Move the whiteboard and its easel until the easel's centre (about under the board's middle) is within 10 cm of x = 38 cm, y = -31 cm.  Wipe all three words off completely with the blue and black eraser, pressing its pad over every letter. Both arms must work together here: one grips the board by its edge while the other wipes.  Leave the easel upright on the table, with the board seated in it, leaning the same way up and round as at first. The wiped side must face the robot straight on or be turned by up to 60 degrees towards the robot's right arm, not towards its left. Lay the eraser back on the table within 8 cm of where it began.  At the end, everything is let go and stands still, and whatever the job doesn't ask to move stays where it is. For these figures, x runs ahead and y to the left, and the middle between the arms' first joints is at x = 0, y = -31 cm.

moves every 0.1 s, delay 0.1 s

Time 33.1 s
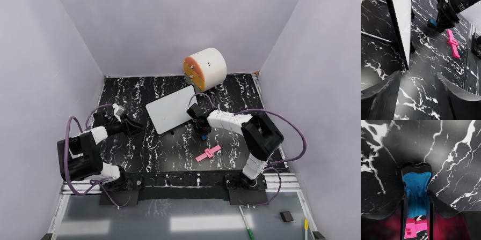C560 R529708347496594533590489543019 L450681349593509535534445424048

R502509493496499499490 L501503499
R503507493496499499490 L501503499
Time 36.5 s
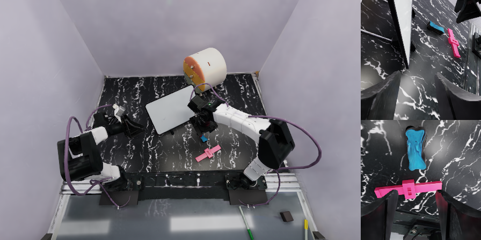C560 R531689340498596528589489543050 L450681349593510536535444425048

R497491499
R497491500503500502500
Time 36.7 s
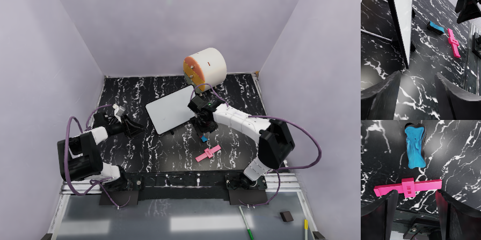C560 R531689340499596527590489543050 L450681349593510536535444425048

R497491501503500502500
R498493502
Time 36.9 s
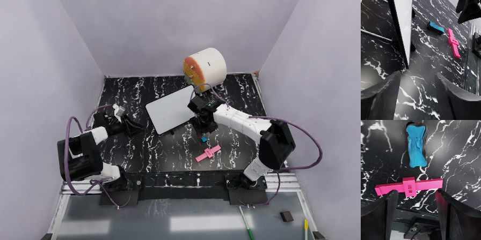C560 R530688339498596528590489543050 L450681349593510536535444425048

R499496502
hold
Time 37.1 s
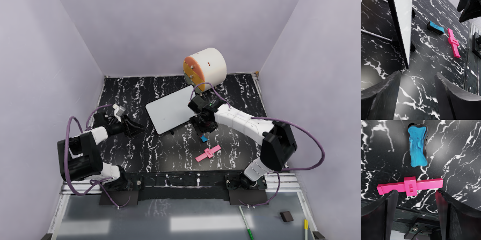C560 R530686340496595530590490543050 L450681349593510536535444425048

R501502501
R501502501
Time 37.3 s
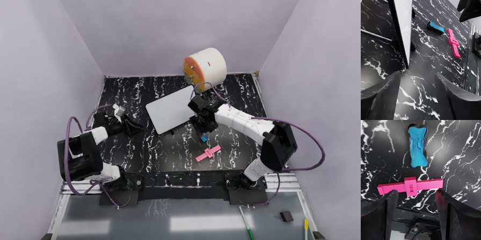C560 R530686340496595530590490543050 L450681349593510536535444425048

R501502501
R501502501
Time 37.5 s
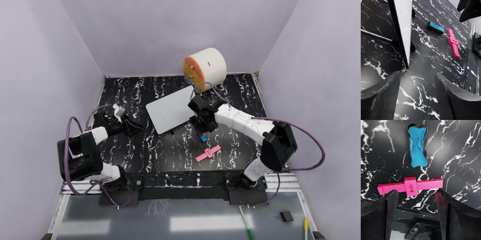C560 R530686340496595530590490543050 L450681349593510536535444425048

hold
hold
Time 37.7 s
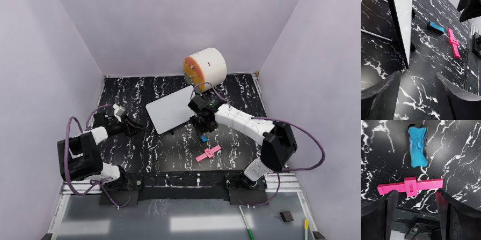C560 R530686340496595530590490543050 L450681349593510536535444425048

hold
hold
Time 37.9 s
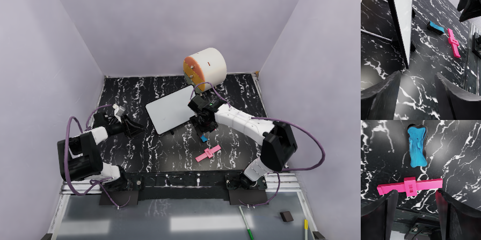C560 R530686340497595530590490543050 L450681349593510536535444425048

hold
hold
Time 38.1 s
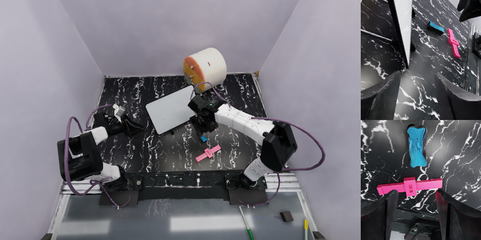C560 R530686340497595530590490543050 L450681349593510536535444425048

hold
hold
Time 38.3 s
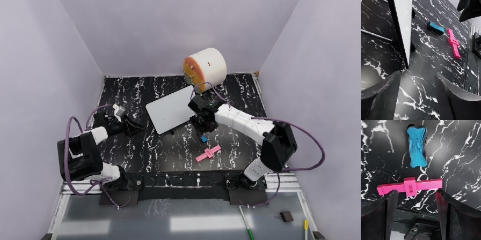C560 R530686340497595530590490543050 L450681349593510536535444425048

done
